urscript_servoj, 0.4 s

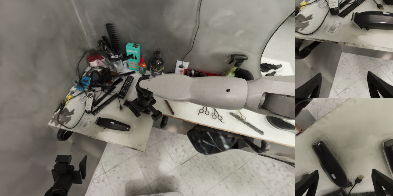R joints -66 -27 92 93 53 53 55, 530 54 87, 7 12 -99, -61 79 5, 74. L joints -46 8 18 -127 5 22 18, 331 340 71, 86 -8 -51, -14 -99 -7, 64. Torso joints -39. Base. Head -5 56. Camera 166 55 726, 56 -5 -83, -9 -100 0
servoj([-1.1540, -0.4733, 1.6112, 1.6231, 0.9296, 0.9256, 0.9597]) # right
rq_move(46) # right
servoj([-0.8055, 0.1348, 0.3100, -2.2202, 0.0856, 0.3789, 0.3082]) # left
rq_move(75) # left
set_torso([-0.039])
set_base([0.000, 0.000, 0.0000])
set_head([-0.0960, 0.9772])

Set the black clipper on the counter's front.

servoj([-1.3588, -0.2935, 1.8414, 1.5813, 1.2331, 0.9471, 0.5071]) # right
rq_move(43) # right
rq_move(74) # left
set_base([0.000, 0.000, -0.0002])
